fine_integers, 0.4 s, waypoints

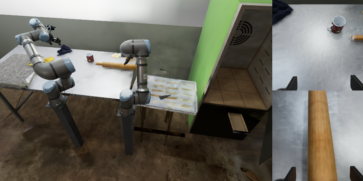R 631 -207 91, 2 57 -82, 100 -5 -1, 88. L 375 408 413, 47 -3 -88, 0 -100 3, 88. Camera -925 -577 1210, 70 11 -71, 15 -99 0
63069,-20650,9110,-19234,-18241,-5930,8759,37458,40842,41336,30199,73,7528,8755

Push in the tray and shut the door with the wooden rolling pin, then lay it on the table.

63438,-20338,7751,-18717,-18498,-6147,8760,37458,40842,41337,30199,73,7528,8755
